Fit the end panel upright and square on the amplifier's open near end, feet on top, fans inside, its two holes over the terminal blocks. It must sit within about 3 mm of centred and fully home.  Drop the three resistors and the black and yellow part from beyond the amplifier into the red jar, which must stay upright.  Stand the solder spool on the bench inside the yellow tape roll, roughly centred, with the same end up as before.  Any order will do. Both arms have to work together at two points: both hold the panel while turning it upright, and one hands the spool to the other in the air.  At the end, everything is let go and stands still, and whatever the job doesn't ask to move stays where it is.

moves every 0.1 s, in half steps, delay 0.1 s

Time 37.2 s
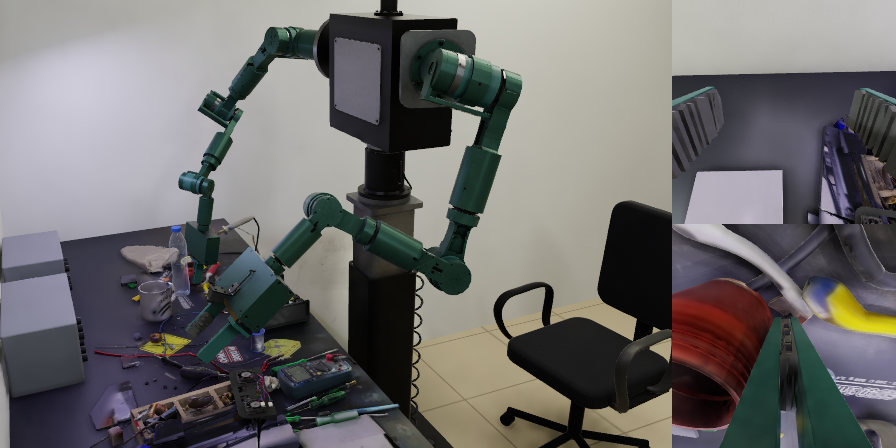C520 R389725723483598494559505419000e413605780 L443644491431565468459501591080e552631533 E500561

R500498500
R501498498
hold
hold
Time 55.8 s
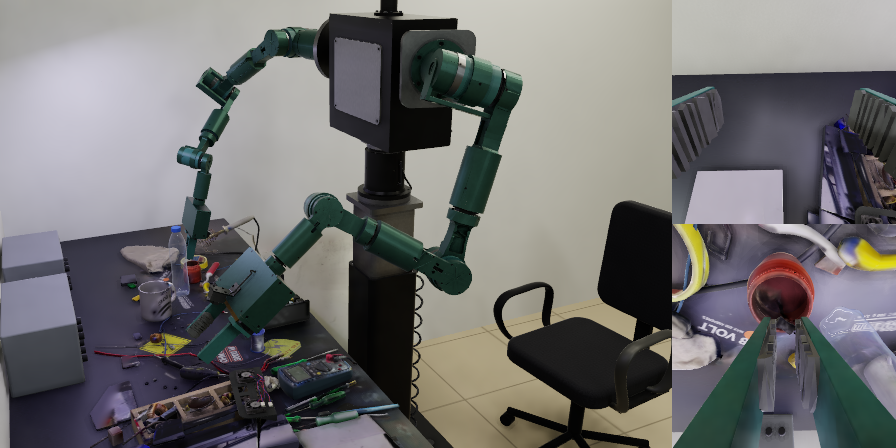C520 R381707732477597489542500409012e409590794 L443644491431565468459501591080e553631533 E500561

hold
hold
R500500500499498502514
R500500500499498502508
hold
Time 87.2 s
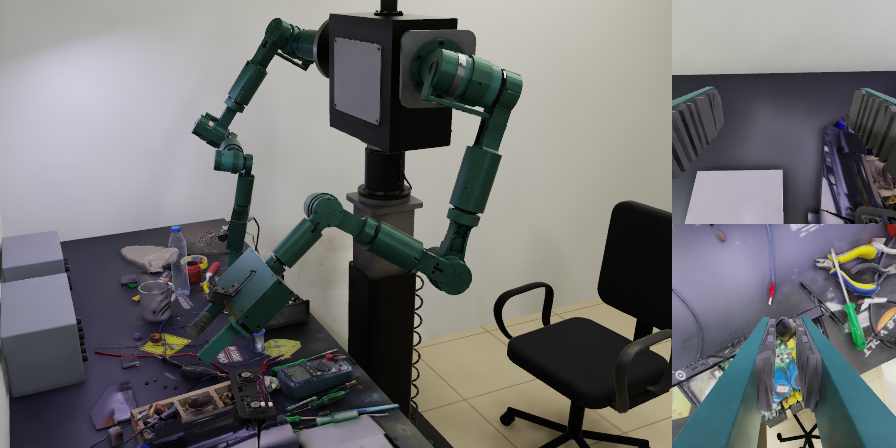C520 R425689682478597514498485599013e415614735 L443644491431565468459501591080e553631533 E500561

R489432574509512527490
R490436573510514525490
R493448556507510519490
R494462541504508515490
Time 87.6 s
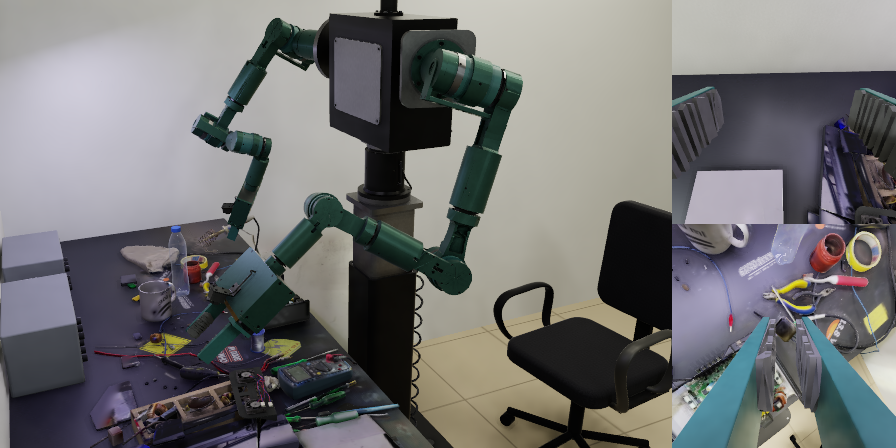C520 R423676696463590523510479597013e414614737 L443644491431565468459501591080e553631533 E500561

R497480521503504508490
R500496504
hold
hold
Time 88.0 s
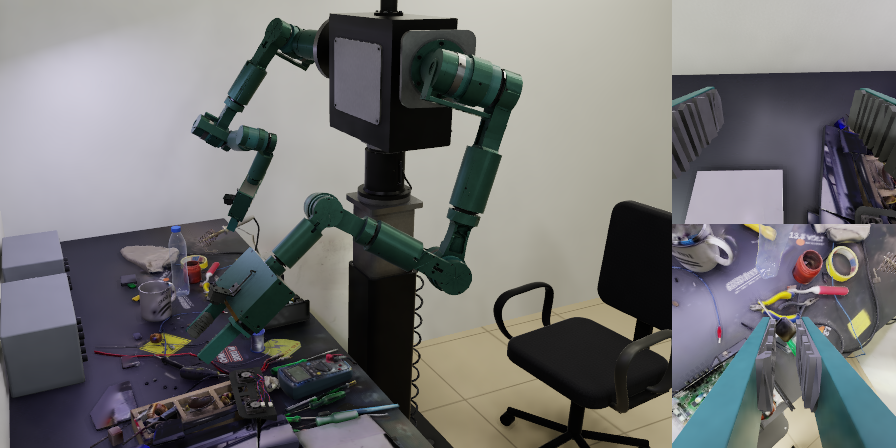C520 R422671702458587526515478596013e414614738 L443644491431565468459501591080e553631533 E500561

R496506500499502502490e502502505
R483526503495508506490e507508517
R466550510491516514490e514514536
R444570524491520523490e520518550
R426582538491518529490e526518561
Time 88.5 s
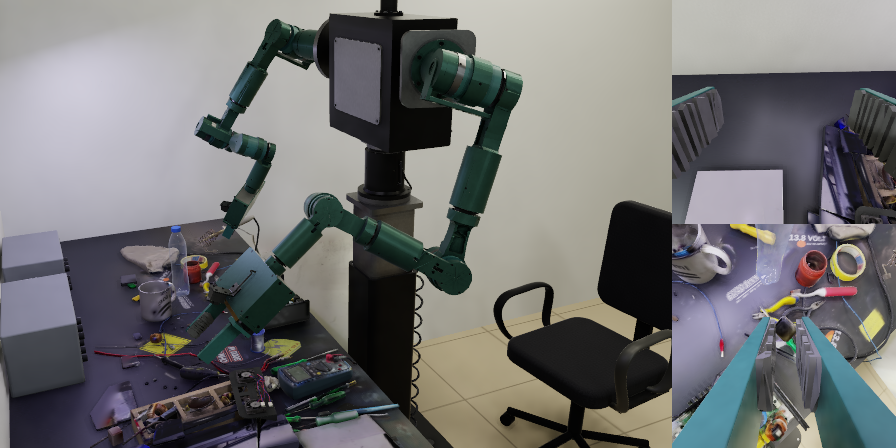C520 R419677702455586525521482596013e416616741 L443644491431565468459501591080e553631533 E500561

R413586556491514533490e530516572
R408580571493506537490e533514576
R412568577498496537490e533510574
R419558585501490534490e532506571
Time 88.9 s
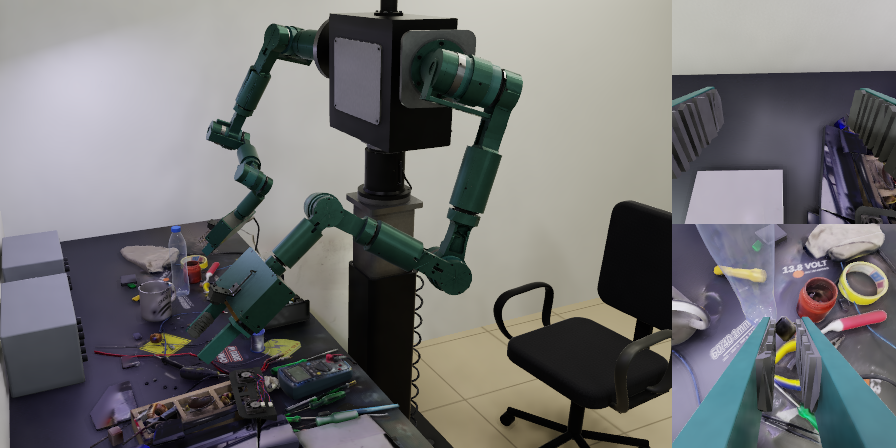C520 R398696715435572524533497595013e423619757 L443644491431565468459501591080e553631533 E500561

R432548581504484529490e528500567
R448536571506482520490e524498556
R467524551505484513490e518496542
R481514531503490508490e510496525
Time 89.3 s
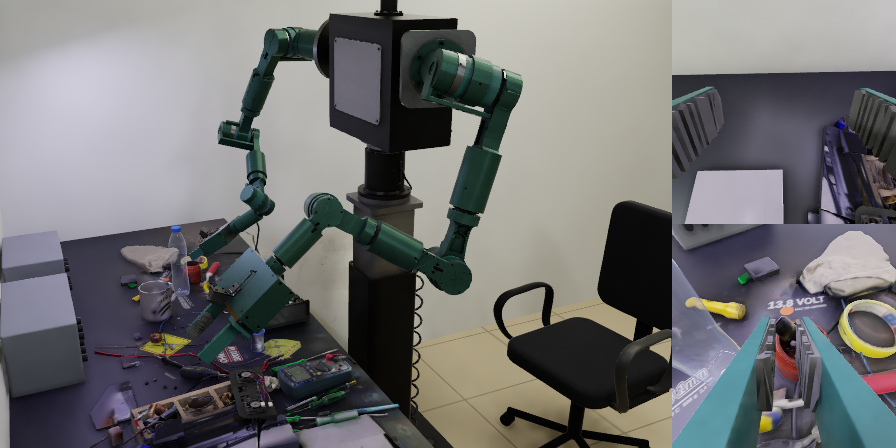C520 R385705730420558518522500598013e428620769 L443644490431565468459501591080e553631533 E500561

R494504513e504498511
hold
hold
hold
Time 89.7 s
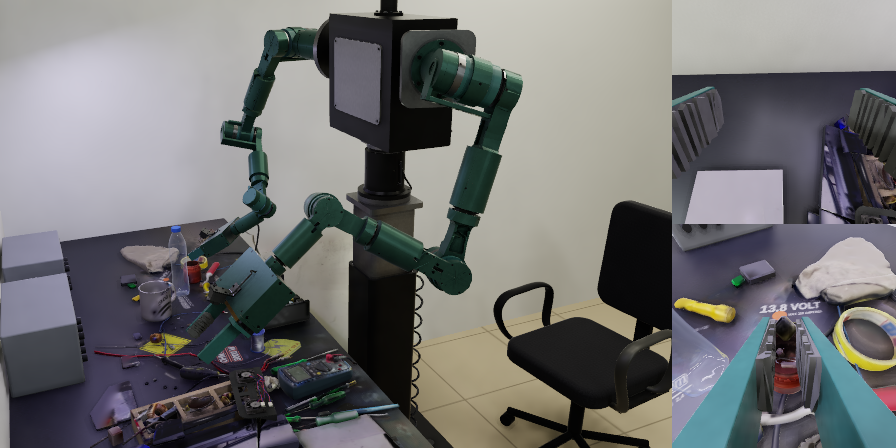C520 R384707733419556516519500598013e430620772 L443644490431565468459501591080e553631533 E500561

hold
R500500500500500500518
R500500500500500500518
R500500500500500500513
hold
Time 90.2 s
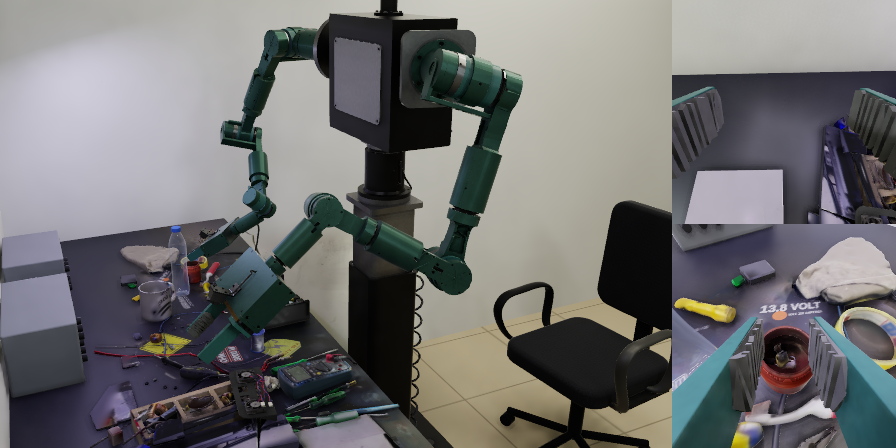C520 R384707733419556516519500598028e430620772 L443644490431565468459501591080e553631533 E500561

hold
hold
hold
R511482492504496495500
R522466486506494492500
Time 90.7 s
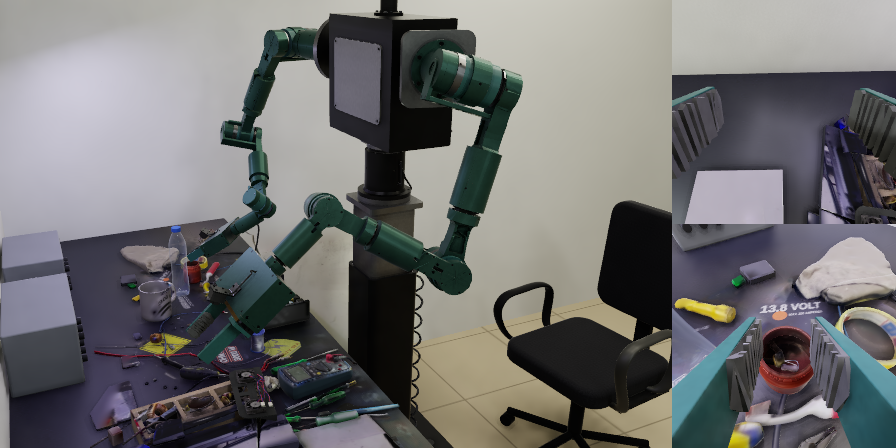C520 R384706732419556516518499598030e429619772 L443644491431565468459501591080e553631533 E500561

R543446476511492486500
R562432463517488479500
R565428456516486476506
R564432460517486475506
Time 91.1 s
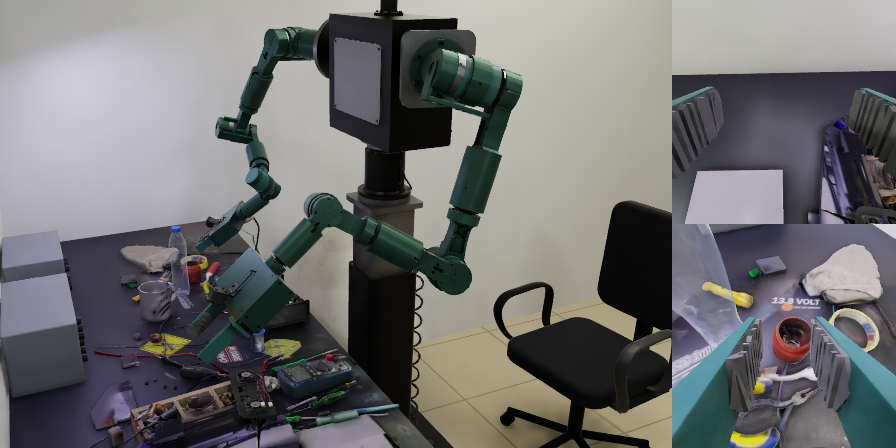C520 R393696727424563516512490599030e426617772 L443644491431565468459501591080e553631533 E500561

R566430459517486475517
R567428457516484476515
R554444466513488482514
R538462476509492486507
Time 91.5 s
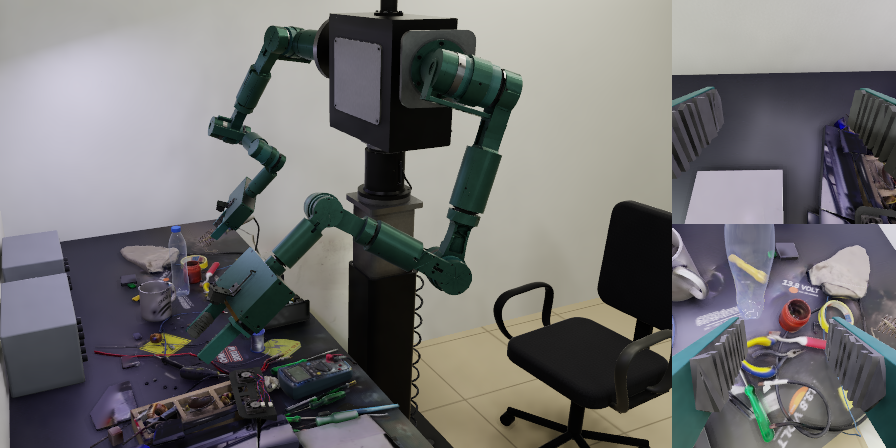C520 R408680718436575517496475597053e421617765 L443644491431565468459501591080e553631533 E500561

R519480487505496494500e486496469
R504494495e486494482
hold
hold
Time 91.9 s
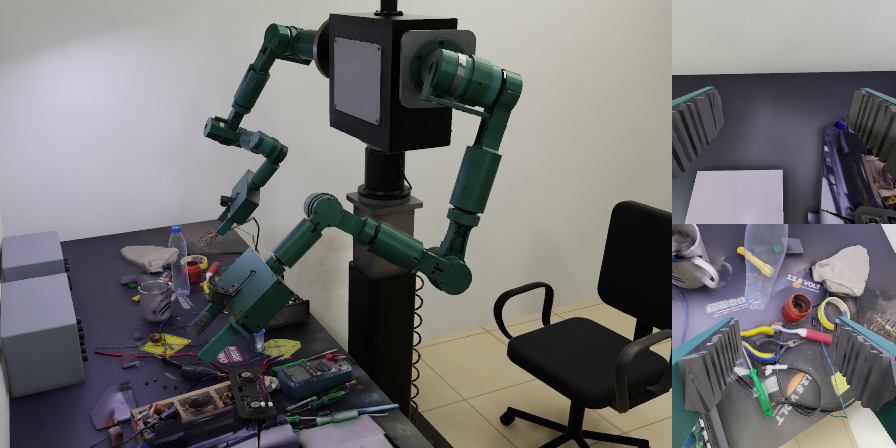C520 R412676715438577517492472596057e419617759 L443644491431565468459501591080e553631533 E500561

hold
R501500498e500500500
R504502497502498496500e500500500
R507506495503494493500e503502499
R510508489506492492500e506504496
R511508485507490490500e508506493
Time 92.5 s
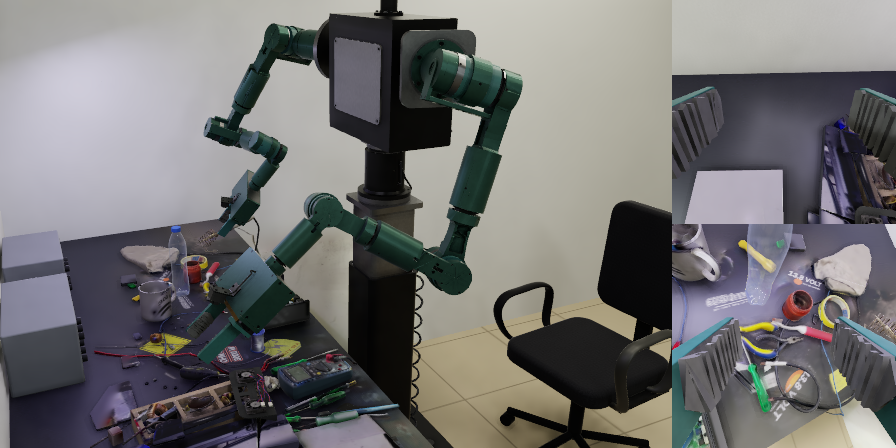C520 R412676715440578518490470595057e419617759 L443644491431565468459501591080e553631533 E500561

R514510480508488488500e510506494
R517512479509484486500e511508492
R521514475508482484500e512508493
R522516473509480482500e513510491
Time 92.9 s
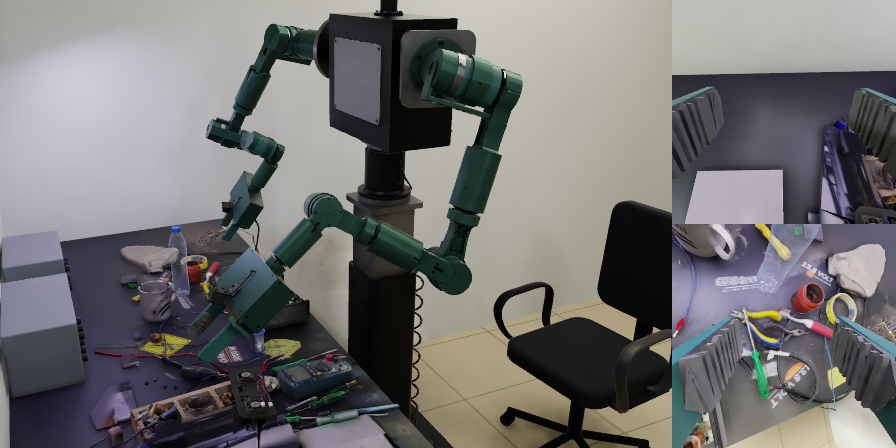C520 R416679710446583517475466591057e422619757 L443644491431565468459501591080e553631533 E500561

R524516469510478480500e517510488
R527516466510476478500e518512486
R529514463509474477500e518512486
R531514459507472477500e519512487
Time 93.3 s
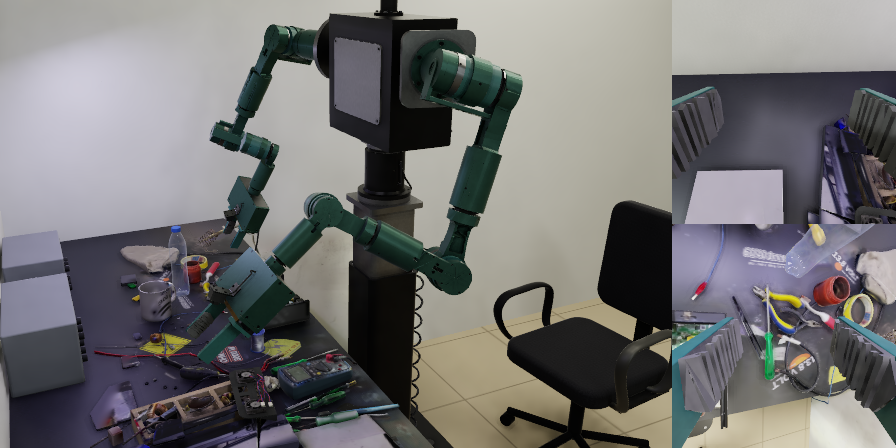C520 R421682704457589515454464581057e425621755 L443644491431565468459501591080e553631533 E500561

R530512457504470478500e519512487
R533512454502468477500e522512486
R531510453502466477500e520512485
R533506449500466476500e521512484
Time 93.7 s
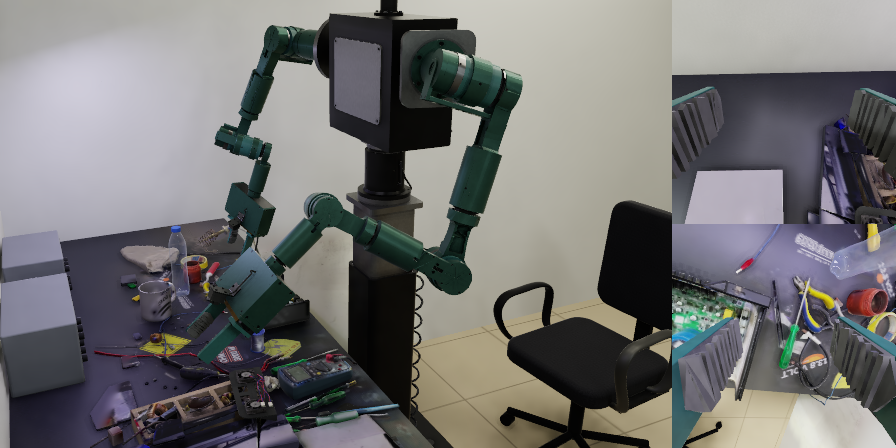C520 R428685694470595509430472566057e429624752 L443644491431565468459501591080e553631533 E500561

R532504447496466476500e523512484
R530502446493464477500e524512487
R530500446491464478500e524510487
R529496443490464480500e523510484
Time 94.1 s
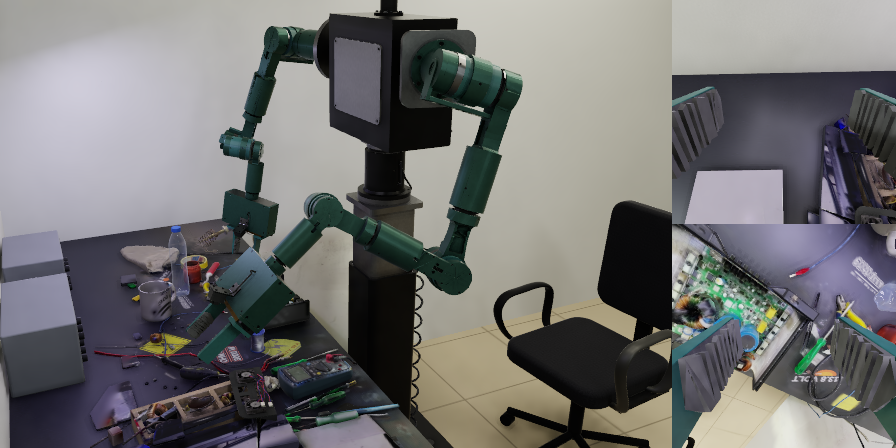C520 R434686683486599500411487544057e434626749 L443644491431565468459501591080e553631533 E500561

R525492443487464481500e524510483
R522490444484464483500e522510486
R521488443483466485500e522508486
R518486444482468487500e523508484
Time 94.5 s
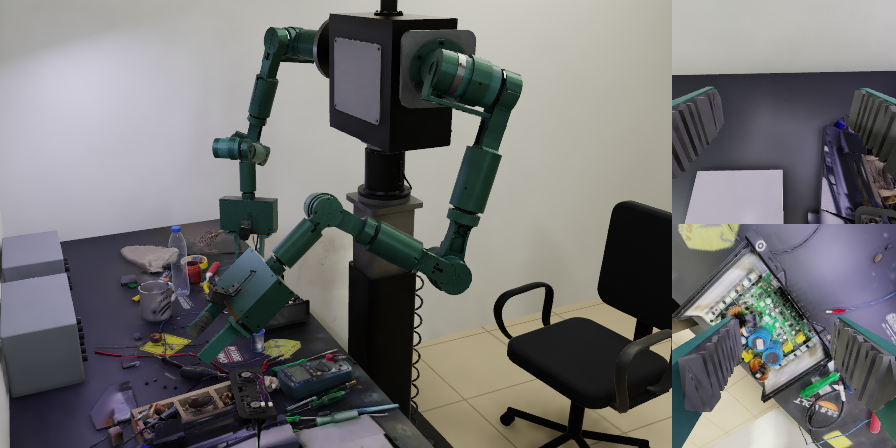C520 R440684671501599489401503517057e439628746 L443644491431565468459501591080e553631533 E500561

R513484446478470490500e522508486
R511482450477470491500e521506488
R508480451479472492500e520506485
R505480453478474494500e519506484
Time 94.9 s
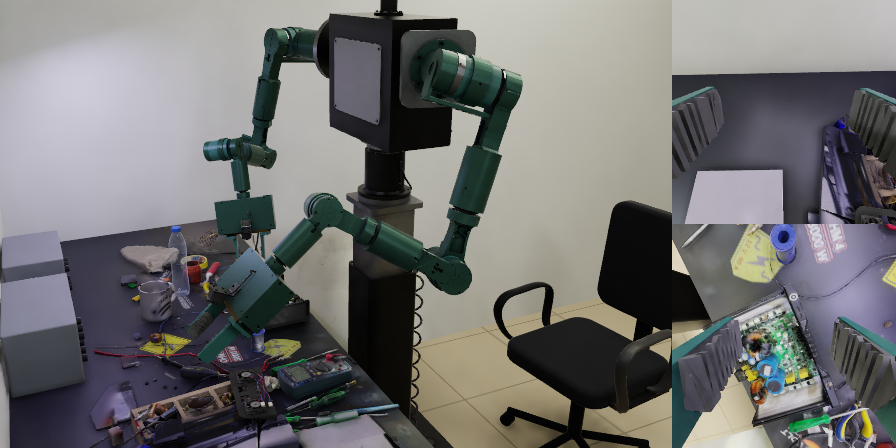C520 R442681660513596475401511491057e443630744 L443644491431565468459501591080e553631533 E500561

R501478456477476498500e519504489
R499480460479480499500e518504491
R496480462480482499500e516504490
R494480466479484501500e516504490
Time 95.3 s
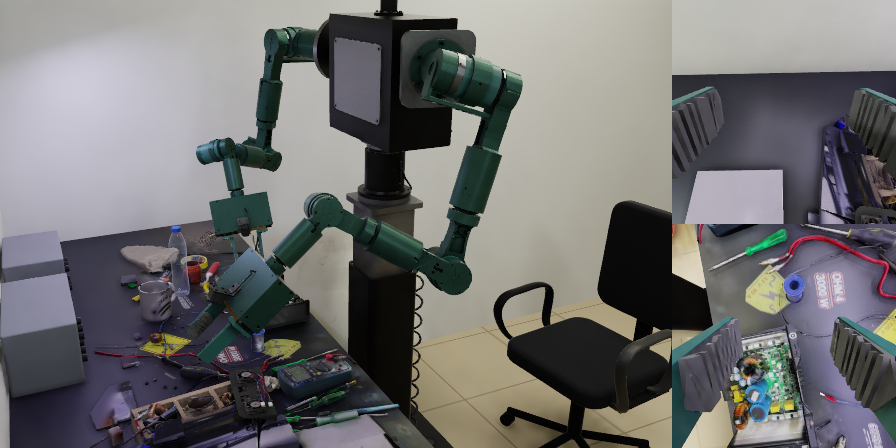C520 R442676650520591463405510472057e447631741 L443644491431565468459501591080e553631533 E500561

R494482471481486502500e514504494
R494484475484488501500e512502493
R492484479486490502500e511502492
R493486483488492503500e509502495
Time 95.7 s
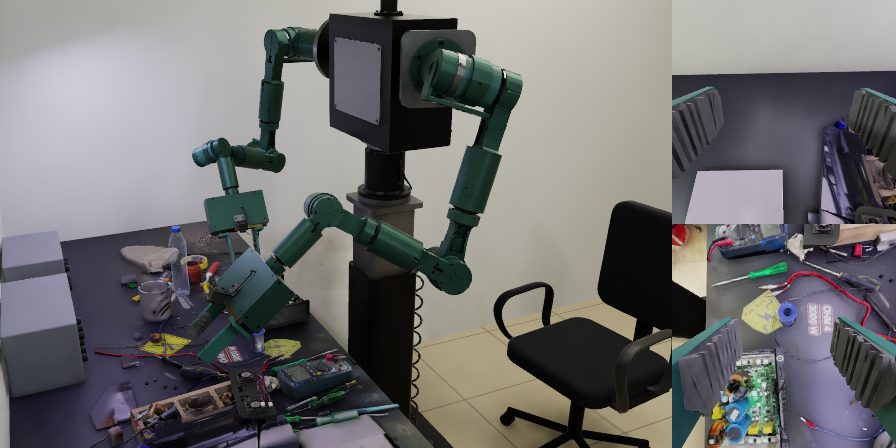C520 R441673645523586454408505462057e449631739 L443644491431565468459501591080e553631533 E500561

R495490487490494502500e506500496
R496494489493496501500e504500495
R498496495e504500497
Re501500498
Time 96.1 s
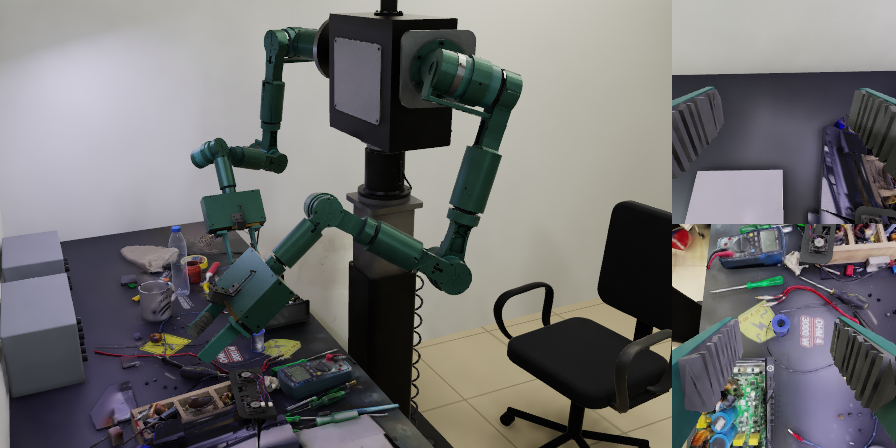C520 R440671642524583449410500457057e451632739 L443644491431565468459501591080e553631533 E500561

hold
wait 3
L495506511500504500500e501500503
L479524539499512497500e501502507
L460550574499524497500e501502512
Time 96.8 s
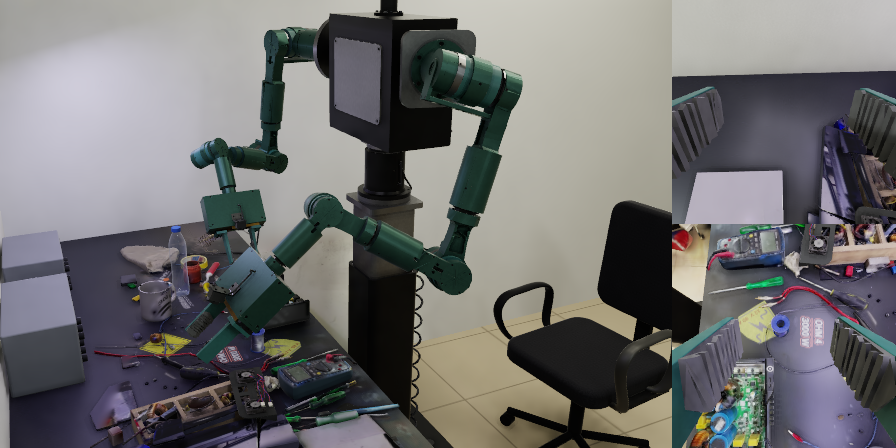C520 R440671642525582449410500457057e451632739 L442645492430565469461502592080e553631534 E500561

L447574614500536496500e504504520
L448592650500544496500e504504524
L455602678501548498500e507504528
L467614702503550499500e505504531
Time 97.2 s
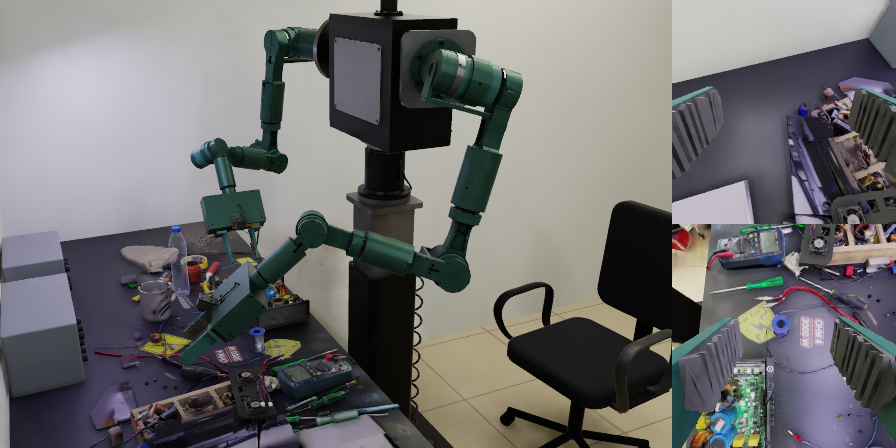C520 R440671642525582449410500457057e451632739 L432662519426566489488503599080e554632538 E500561

L487622722505552498500e505504536
L511620727506552501500e506504538
L532612724507550503500e508502539
L551600709507544503500e508502539
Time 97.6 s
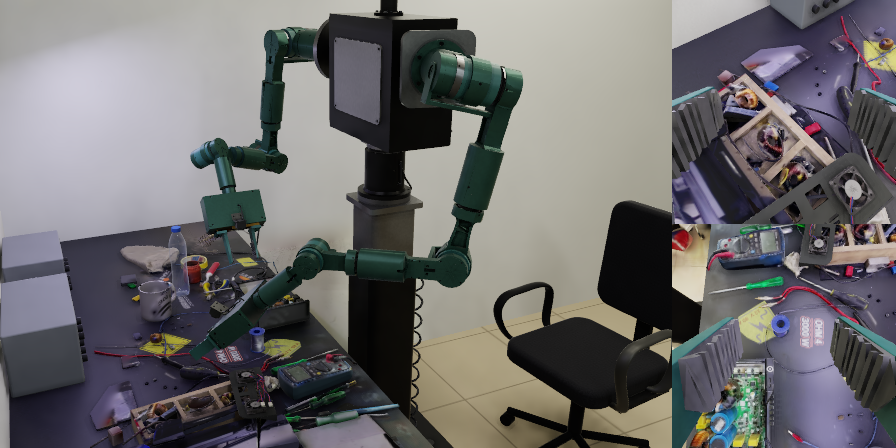C520 R440671642525582449410500457057e451632739 L430687566428566520528501596080e555633545 E500561

L568592695506538505500e508500539
L575580671505534507500e509500537
L574564642504528506500e506498534
L571552616504522506500e505498531
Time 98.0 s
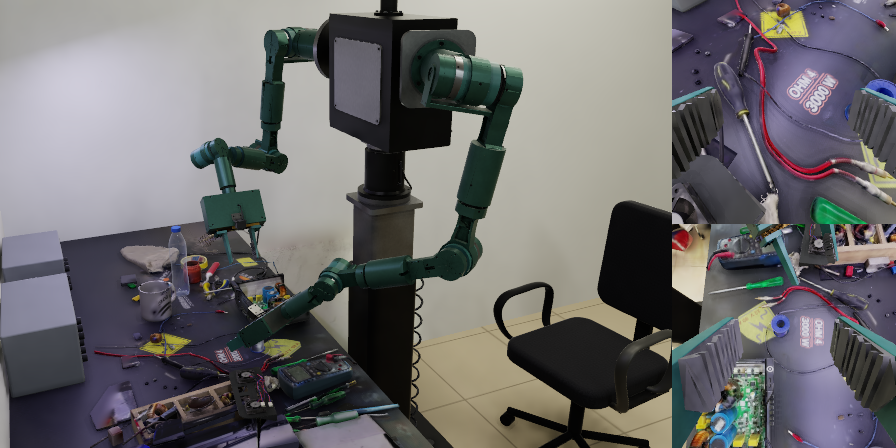C520 R440671642525582449410500457057e451632739 L443705602434563541552499585080e556633553 E500561

L561540589502518505500e505498527
L544528561503512504500e504498520
L524514534501508503500e501498512
L509504513e500500504
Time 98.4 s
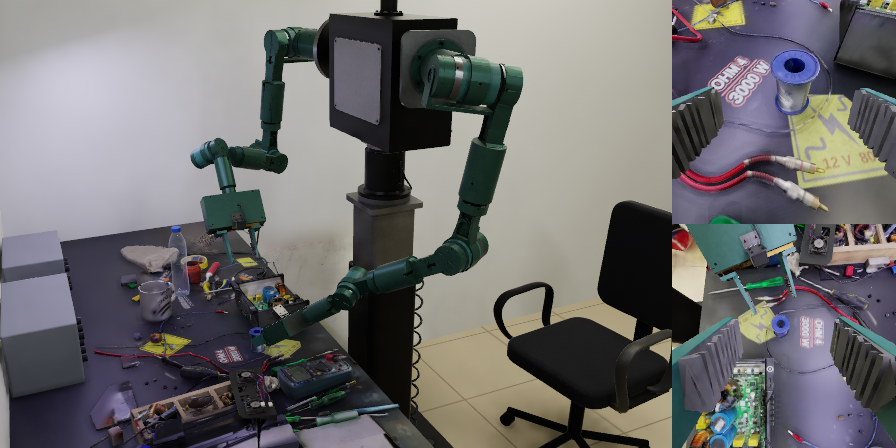C520 R440671642525582449410500457057e451632739 L455714622438559551564500577080e558633558 E500561

hold
hold
hold
hold
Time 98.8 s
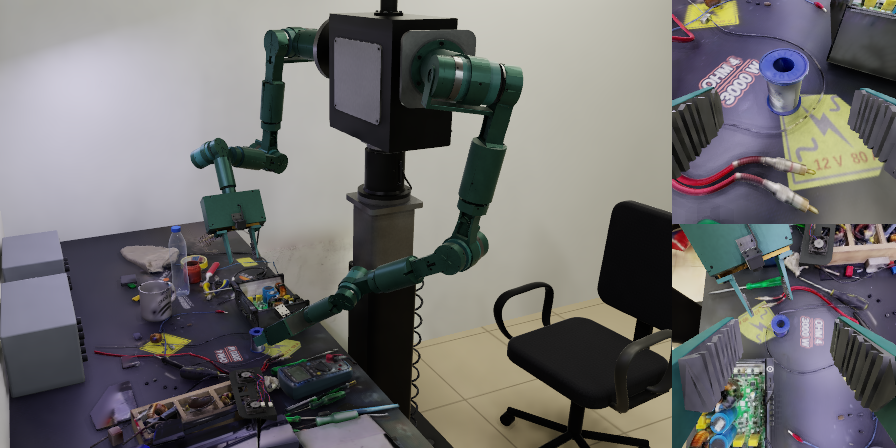C520 R440671642525582449410500457057e451632739 L456714623438559552564500577080e557632559 E500561

L496506503e495498506
L488520512500498500500e473496518
L477534520e453494528
L467532526e436490536
L465526523e437486539
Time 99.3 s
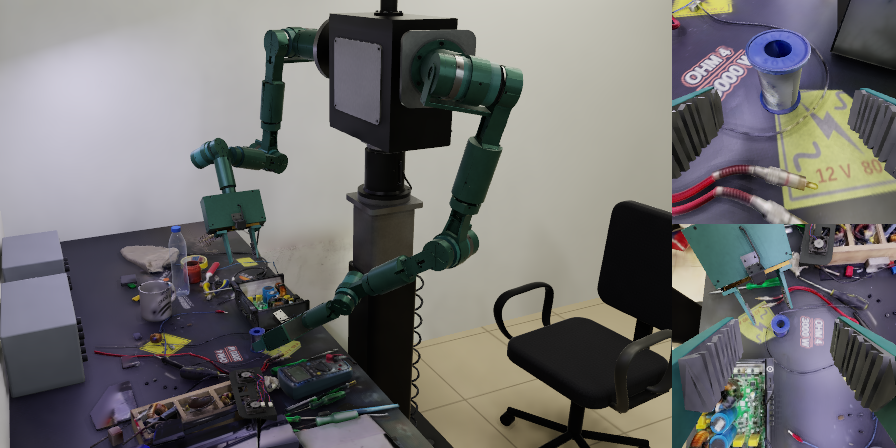C520 R440671642525582449410500457057e451632739 L454720626438559551563499578080e551632563 E500561

L472516517e451486538
L481506513e467488526
L491500505e486494511
hold
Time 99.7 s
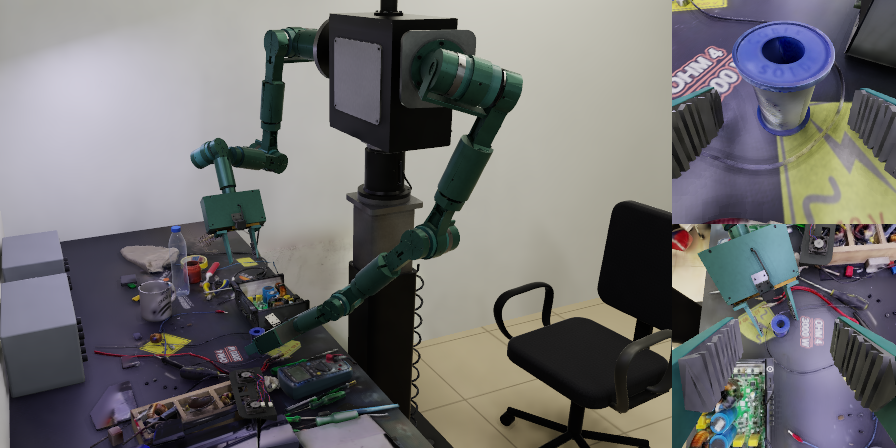C520 R440671642525582449410500457057e451632739 L449724629438559551563500577080e542629568 E500561

hold
hold
hold
L499500502500502500460
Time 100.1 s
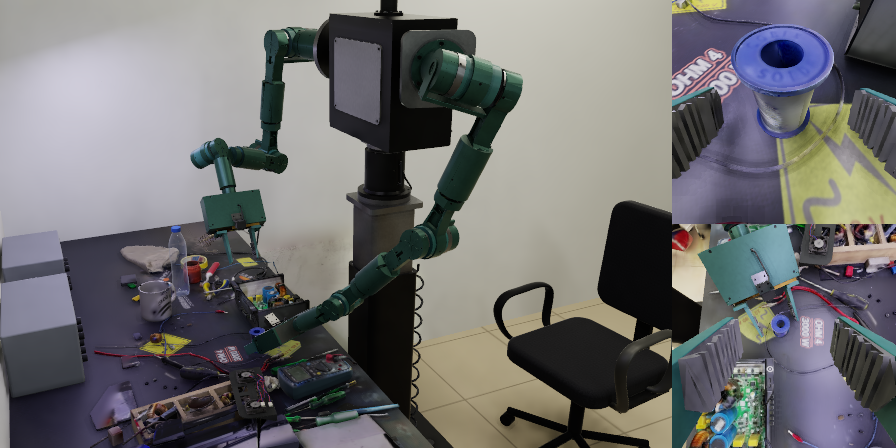C520 R440671642525582449410500457057e451632739 L449724629438559551563500577080e541629569 E500561

L499500502500502500460
L500500500500500500460
L500498500500500500460
L500500500500500500460
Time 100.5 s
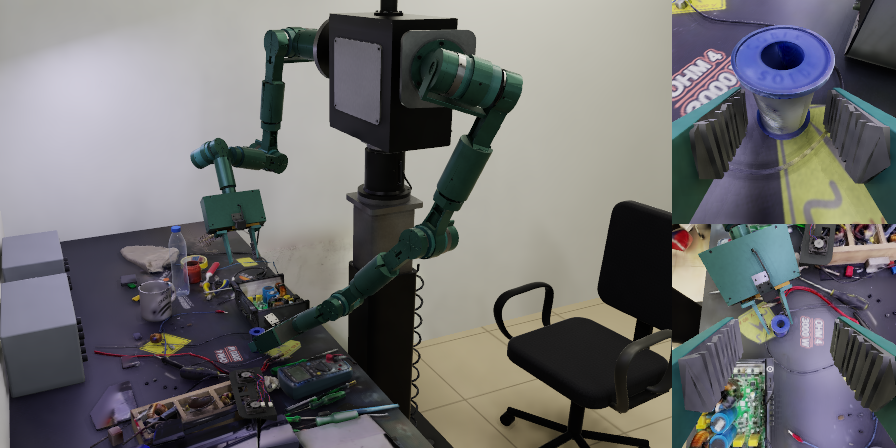C520 R440671642525582449410500457057e451632739 L449724629438559552564500577048e541629569 E500561

L500500500500500500463
L500500500500500500467
L500500500500500500468
L500498500500500500468
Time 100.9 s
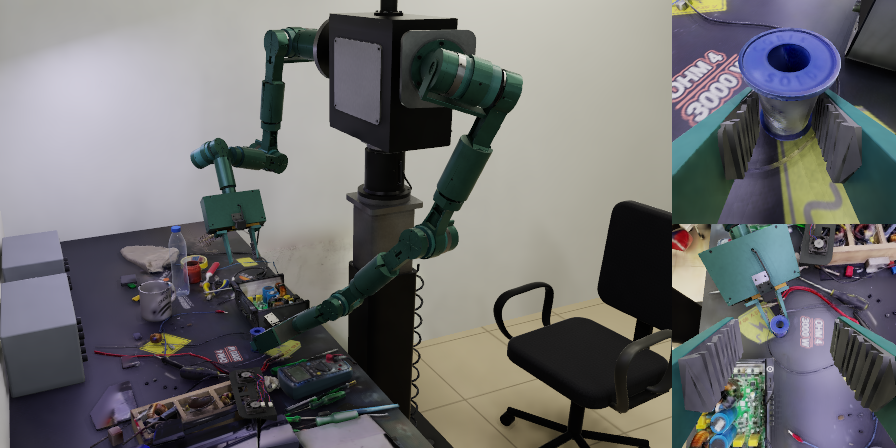C520 R440671642525582449410500457057e451632739 L449723630438559552564500577033e542629568 E500561

L500480500
L497462501
L497434501
L500416500
L499414502500504500490
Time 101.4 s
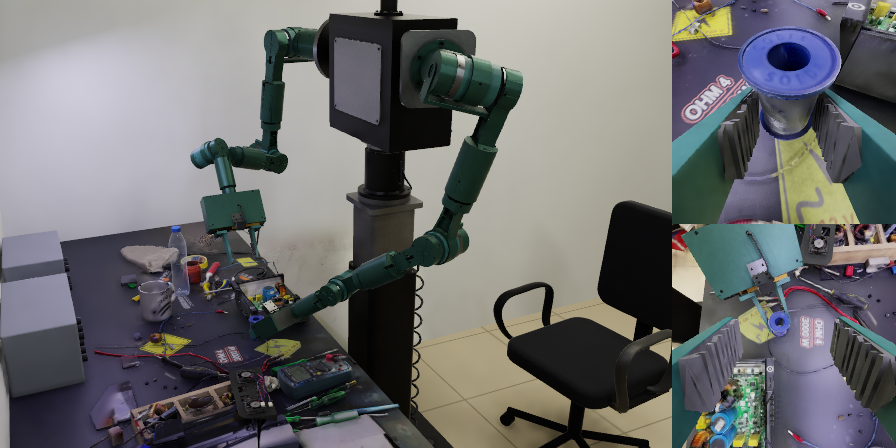C520 R440671642525582449410500457057e451632739 L448713631438559552564499577033e547631563 E500561

L497422501500506500490
L494442504500516500490
L490458506500526500490
L486460506497530501490
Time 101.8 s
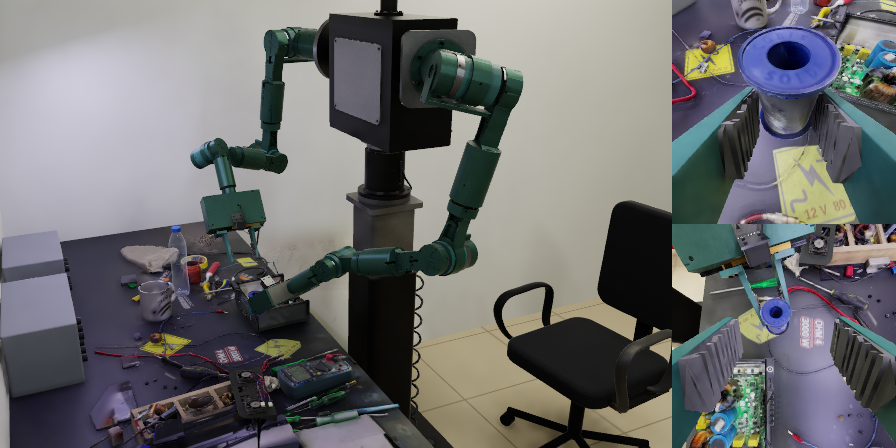C520 R440671642525582449410500457057e451632739 L448698632443559558571499571033e546631552 E500561

L483458507499530502490
L484462506500530500490
L482460505500530500490
L483466503499524502490
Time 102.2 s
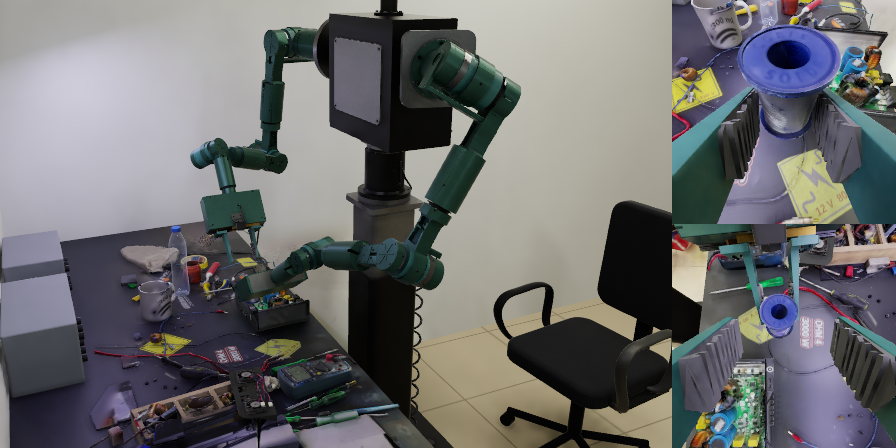C520 R440671642525582449410500457057e451632739 L445690634458559569585499553033e525623536 E500561

L486474502499518502490
L492486503500508500490
L494492499
hold
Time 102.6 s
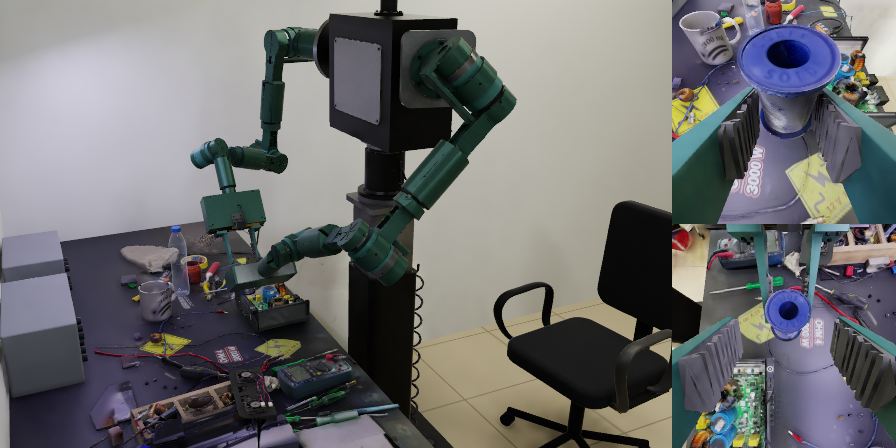C520 R440671642525582449410500457057e451632739 L443686634465559572590500544033e510613530 E500561

hold
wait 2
L497492505
L495484511
L491472518
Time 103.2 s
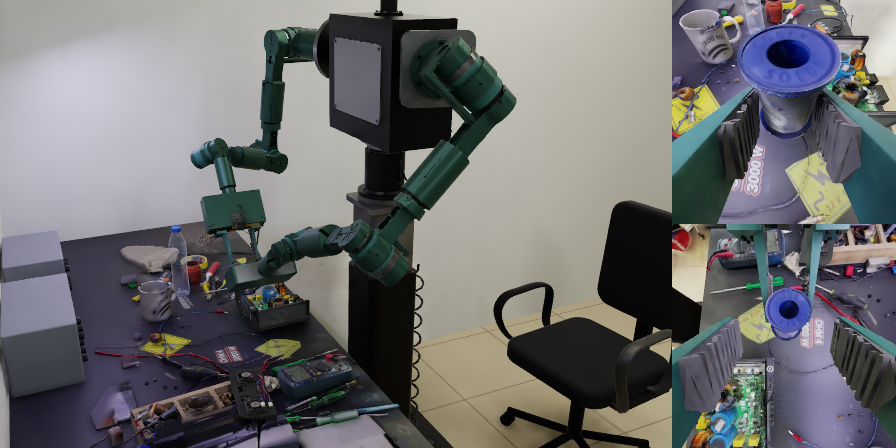C520 R440671642525582449410500457057e451632739 L443686634465560572590500544033e511613530 E500561

L491462524
L491468523
L495478515
L498488508
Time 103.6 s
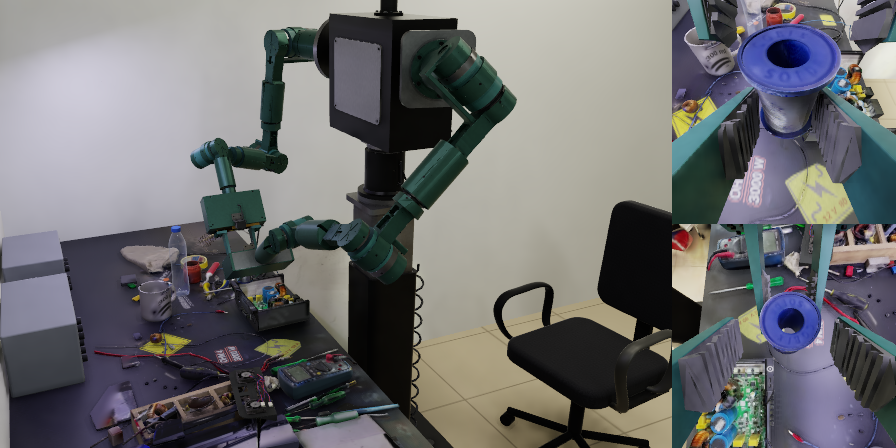C520 R440671642525582449410500457057e451632739 L441679639465560572590500544033e510614532 E500561

L500496504
hold
hold
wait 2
R500500500500498500460
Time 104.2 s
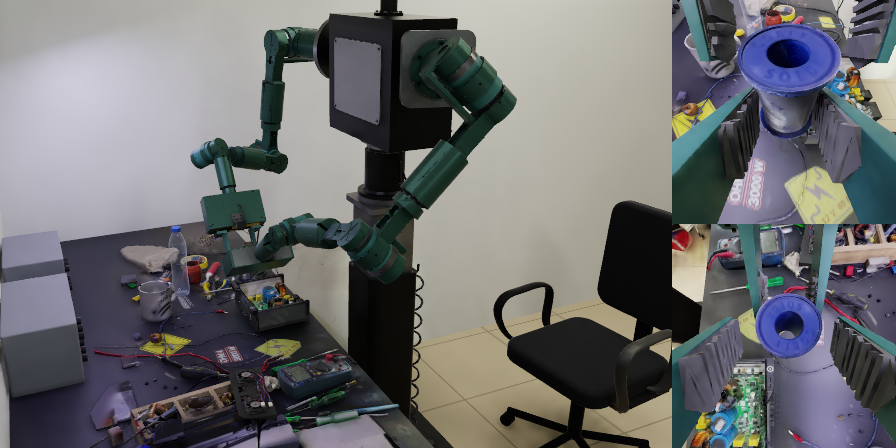C520 R440671642525582449410500457057e451632739 L441678639465560572590500544033e510614532 E500561

R500500500500500500460
R500500500500500500460
R500500500500500500462
R498500499500500500462
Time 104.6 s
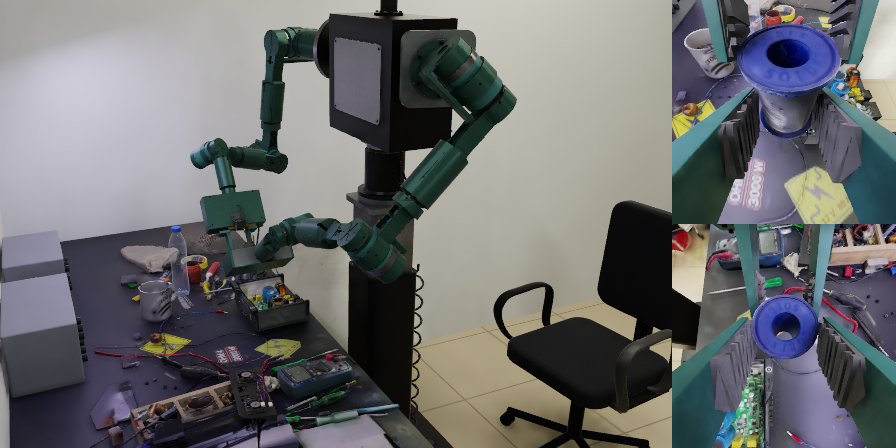C520 R440671642524582448410500457039e451632739 L441678640465559572590500544033e510614532 E500561

R500500500500500500462
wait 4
L500500500500500500521
L500500500500500500521
L500498500500500500517
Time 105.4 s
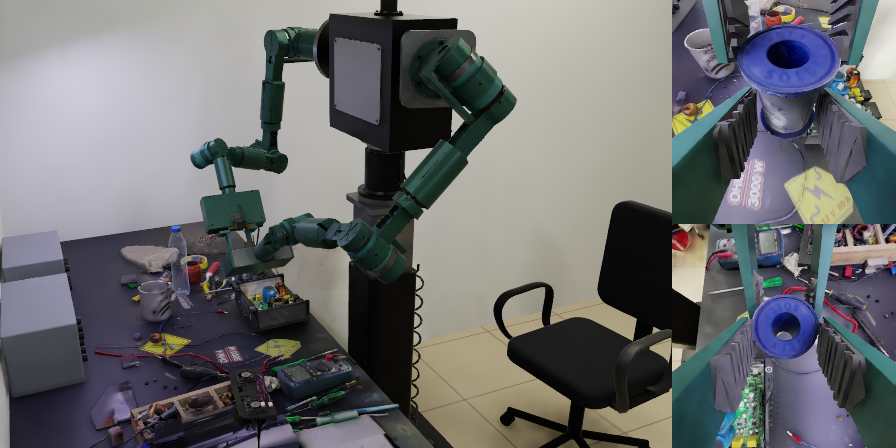C520 R440671642524582448410500457039e451632739 L441678640465559572590500544035e510614532 E500561

L500498500500500500505
hold
hold
hold
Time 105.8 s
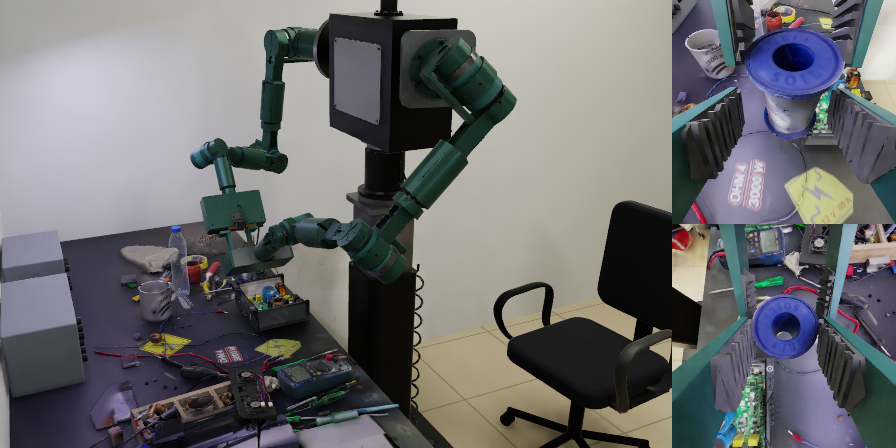C520 R440671642525582449410500457039e451632739 L440678640465559572590500544052e510614531 E500561

L508488484
L515476469
L521456452
L528440438
L521448448
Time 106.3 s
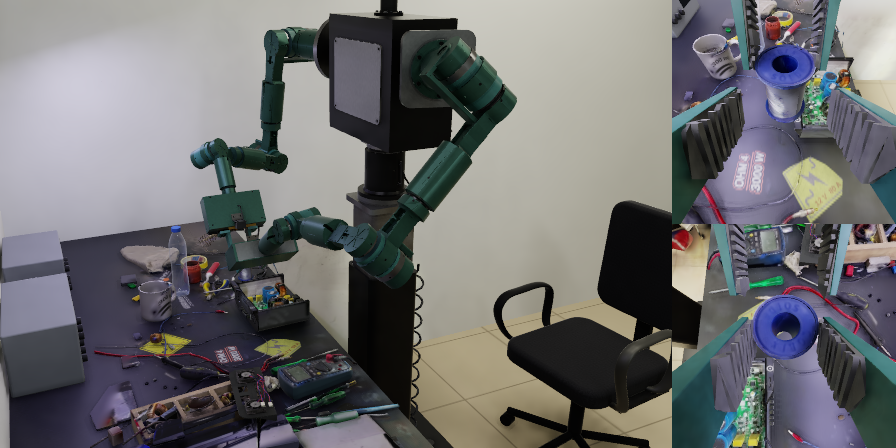C520 R440671642525582449410500457039e451632739 L444670633465559573590500543052e514613524 E500561

L515462460
L507480481
L501496494
hold
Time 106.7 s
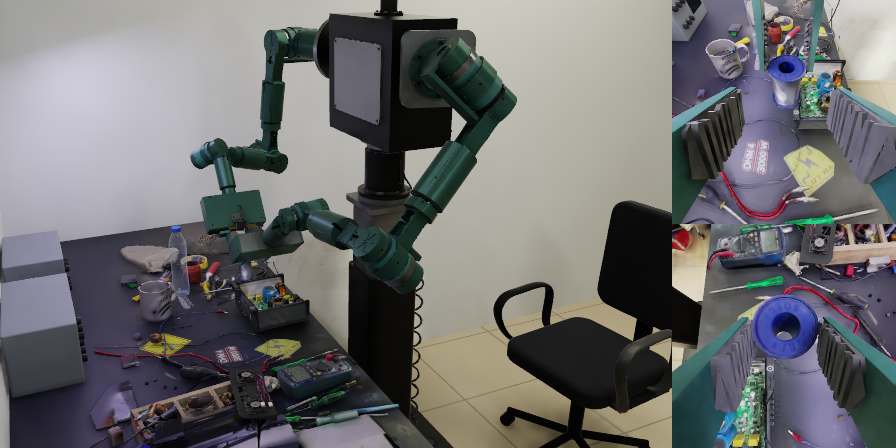C520 R440671642525582449410500457039e451632739 L447663626465559573590500544052e517612516 E500561

hold
R495504506501504498490e502500505
R480518524504518495490e511504523
R459538549508536493490e524506547
R440556578510552489490e536506568
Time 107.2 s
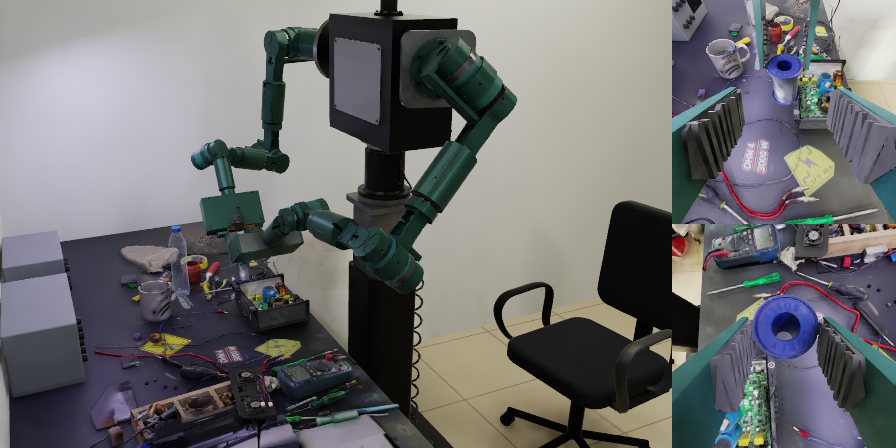C520 R437674645522583448406504466039e453632742 L447663626465559573590500544052e517612516 E500561

R427568609514564489490e545504586
R423576642518570491490e552496599
R412570669517576497490e558488610
R412560693517576502490e558478615
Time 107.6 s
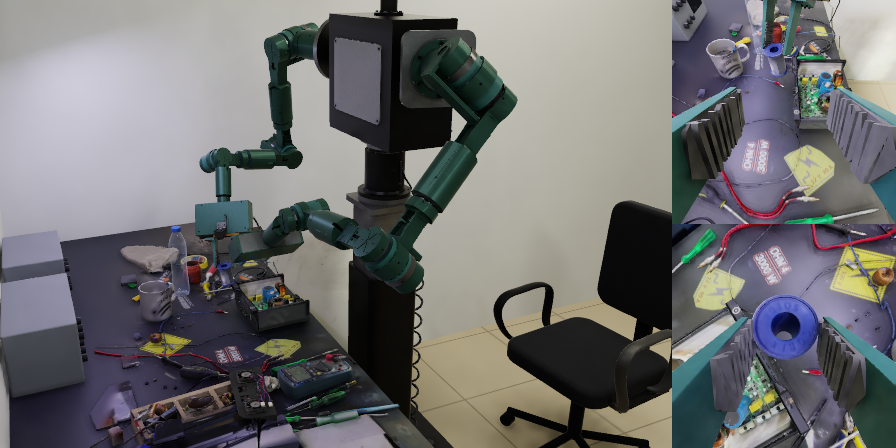C520 R420688670502587451402512517039e462632760 L447663626465559573590500544052e517612516 E500561

R417542704515572505490e554468613
R422524702515566510490e551460607
R433504690514558513490e543456594
R443488668510548516490e537454584
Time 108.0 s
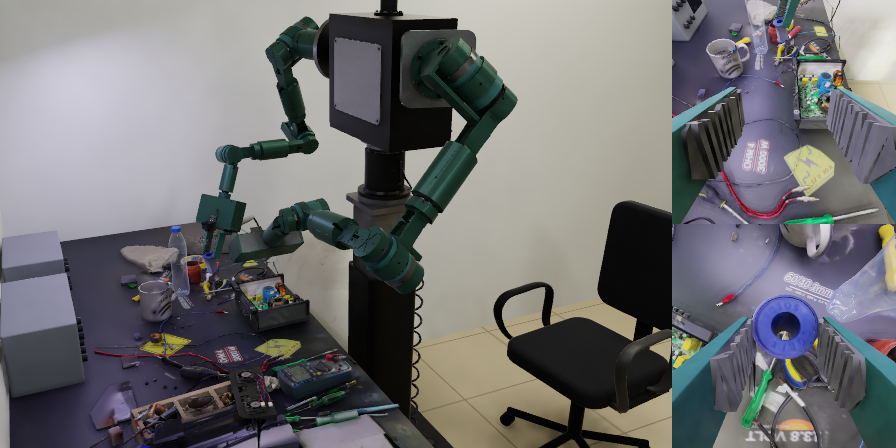C520 R403695712475591467424503565039e474626783 L447663626465559573590500544052e517612516 E500561

R455480638508536515490e529458569
R470480599506524510490e519466547
R482484556504512506490e509480527
R492494521e506492512
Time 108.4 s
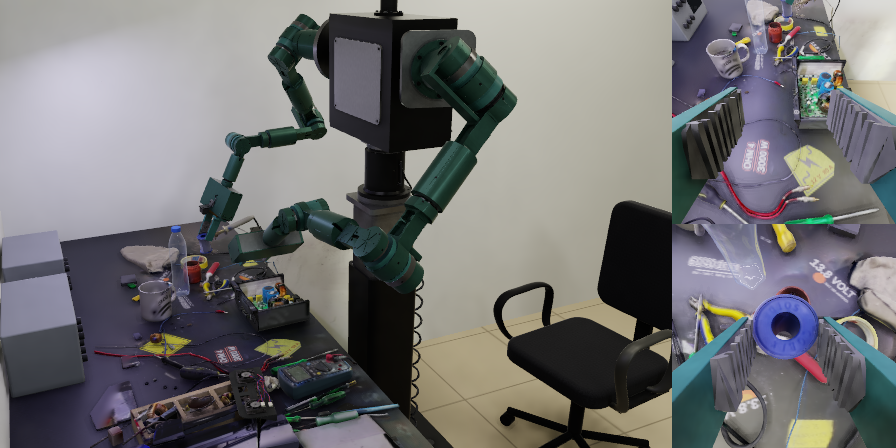C520 R394692738460589480443493582039e479618796 L447663626465559573590500544052e517612516 E500561

R498500504
hold
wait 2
R489506510496506503490e508502493
R460526536490524506490e521510479
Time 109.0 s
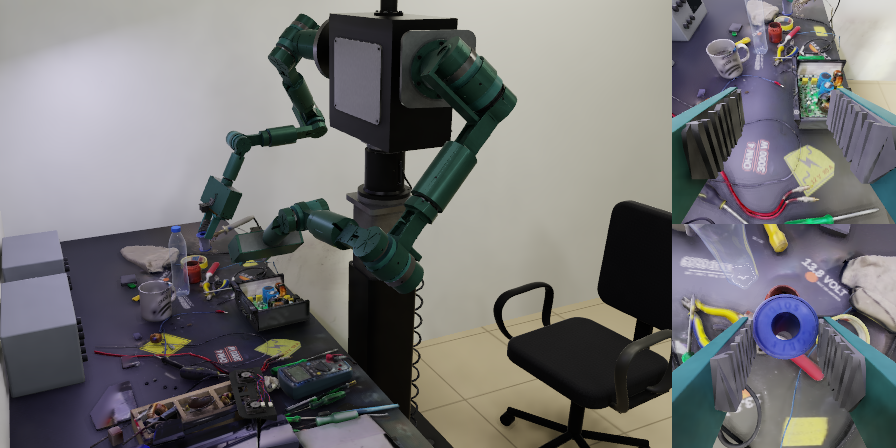C520 R393692739459589480444492582039e480618796 L447663626465559573590500544052e517612516 E500561

R440548573485542508490e529518463
R440556602484550510490e532520456
R457556608487548509490e532518457
R480536575492532507490e521512470
